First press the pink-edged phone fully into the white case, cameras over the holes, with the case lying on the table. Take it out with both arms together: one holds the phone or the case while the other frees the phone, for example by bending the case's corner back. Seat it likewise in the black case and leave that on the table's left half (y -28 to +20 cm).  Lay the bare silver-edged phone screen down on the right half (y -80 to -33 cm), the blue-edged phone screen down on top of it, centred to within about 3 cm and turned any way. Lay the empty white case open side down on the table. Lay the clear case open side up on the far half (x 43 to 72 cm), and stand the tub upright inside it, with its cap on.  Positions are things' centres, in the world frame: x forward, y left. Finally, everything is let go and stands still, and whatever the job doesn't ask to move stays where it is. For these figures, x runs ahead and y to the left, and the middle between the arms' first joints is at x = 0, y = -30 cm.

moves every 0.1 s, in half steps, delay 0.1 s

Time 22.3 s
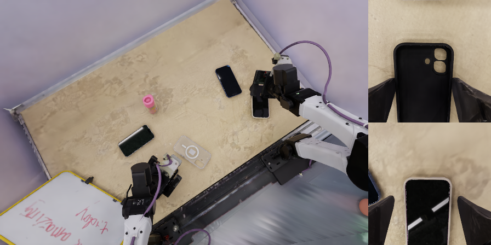C579 R578705327498577563600507494090 L477710240536583542580496440075

L499498508
L499498506
hold
hold
hold
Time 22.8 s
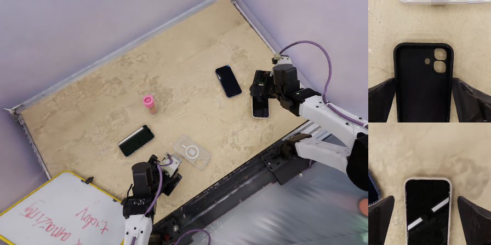C579 R578705327498577563600507494090 L477710241535583544580498441075

hold
R501514494494498499500 L500500500499500498516
R500528490489498496500 L500500500499500498516
R502534486486498496500 L500500500499500498514
R502534486486498496500
R501522492490498497500 L502490496
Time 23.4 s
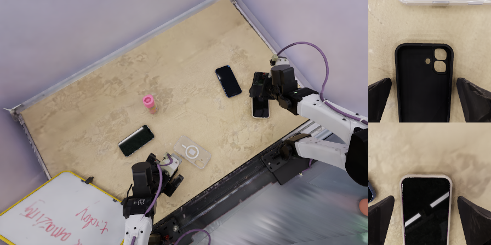C579 R579709325500581558600504494090 L477710241535583544580498441090

R501516494493498498500 L502478496
R498510497 L502452496
R497504500 L502430493
L503442488
L504468482
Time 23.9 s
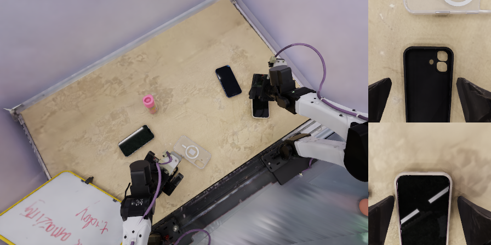C579 R579711324501583556600503494090 L476701244534581547580500441090

R496502501 L505500471489500499500
R493500501 L505510471489500499500
R493500501501498502468 L503508478492500499500
R493500501500498503468 L502506480493500498500
R494500502500498503476 L502504483
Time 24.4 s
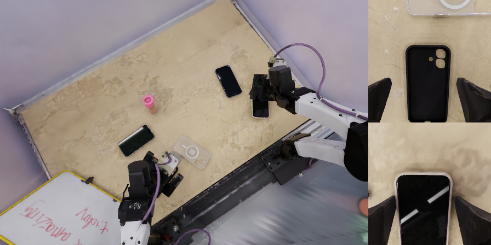C579 R579711324501582557600503494075 L477700242535583544581498441090

R496500501498500501483 L501502489
R496500501500500503483 L502502493
R496500501498500501483 L502502496
L503504498
L503504498
